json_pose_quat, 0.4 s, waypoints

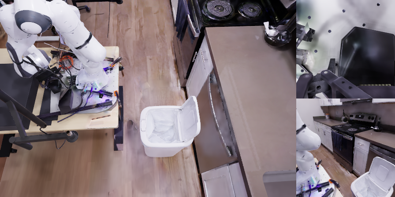R -293 -31 -161, 17 -24 -96, -82 -57 0, 88. Camera 279 -743 989, 5 45 -89, 100 -7 2
{"arm": {"position": [-0.293, -0.031, -0.161], "rotation": [0.066, 0.876, -0.459, 0.131], "gripper": 0.088}}

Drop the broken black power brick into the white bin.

{"arm": {"position": [-0.295, -0.032, -0.162], "rotation": [0.067, 0.876, -0.458, 0.133]}}
